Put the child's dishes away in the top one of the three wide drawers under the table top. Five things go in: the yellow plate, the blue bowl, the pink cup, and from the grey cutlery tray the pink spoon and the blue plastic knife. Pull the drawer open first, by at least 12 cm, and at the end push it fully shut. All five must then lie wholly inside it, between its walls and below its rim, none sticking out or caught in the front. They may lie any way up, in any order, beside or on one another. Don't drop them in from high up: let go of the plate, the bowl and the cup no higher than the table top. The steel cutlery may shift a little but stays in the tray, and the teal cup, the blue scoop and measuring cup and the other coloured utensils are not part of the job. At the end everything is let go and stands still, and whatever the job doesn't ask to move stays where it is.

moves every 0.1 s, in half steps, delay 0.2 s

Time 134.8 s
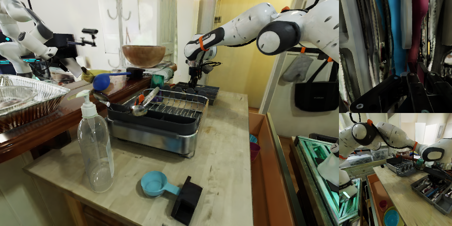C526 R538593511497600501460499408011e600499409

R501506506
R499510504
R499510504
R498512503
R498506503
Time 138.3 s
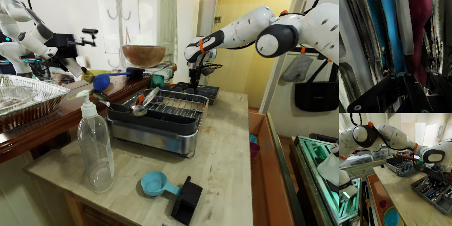C526 R540596512498600500448499414019e600501411

R522516491498506493500
R523516492498506493500
R523518492498506493500
R523518492498506493500
R523518492498506493500
R523518492498506493500
R523518492498506493500
R523518492498506493500
R523518492498506493500
R523518492498506493500
R523518492498506493500
R524514491498506493500
R524510491498506493500
R526506489498506493500
R526502489498506493500
R526502489498506493500
R526502489498506493500
R526502489498506493500
R526502489498506493500
R526502489498506493500
R526502489498506493500
R526502489498506493500
R526502489498506493500
R519502492498506493477
R514502495498506493477
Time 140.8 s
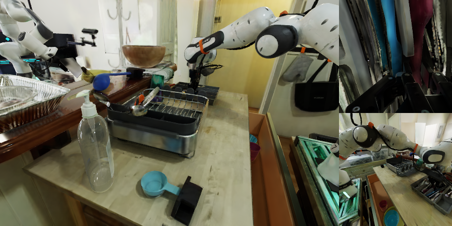C526 R540597512498600500448499414023e600501411

R505504496498506493480
R500504500498506493481
R500504500498506493481
R501504498498506496490
R504496495498506496490
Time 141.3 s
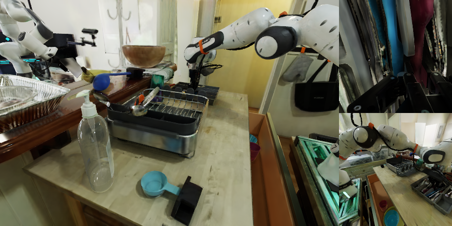C526 R540597512499600500448499415019e600502411

R506490492498506496490
R506482489496506495490
R506474489496506495490
R506462485496506495490
R506450485496506495490
R510440483496506495490
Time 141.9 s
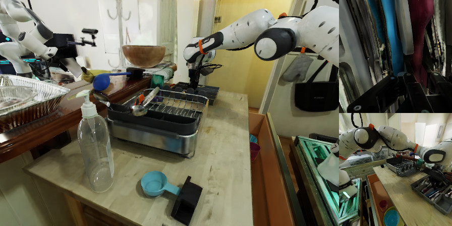C526 R539597512500600499448499415019e600503411

R513432480495506494490
R517418478495506494490
R519406474495506494490
R522398471495506494490
R524394468495506494490
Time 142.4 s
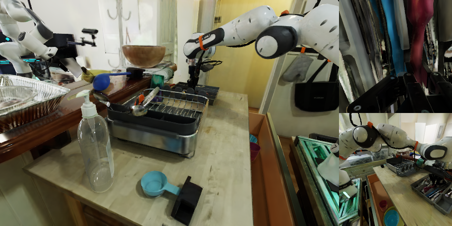C526 R539590511500600499448499415019e601501411

R522416471495506494490
R519442472496506495490
R518466473496506495490
R518478476496506495490
R519482474495506494490
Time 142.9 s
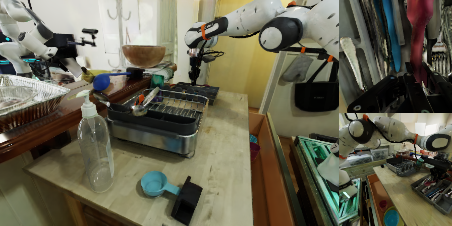C526 R540578511501600498448499414019e602496409

R518480476496506495490
R515480476495506496490
R512486481497504498490
R509494484
R506502492
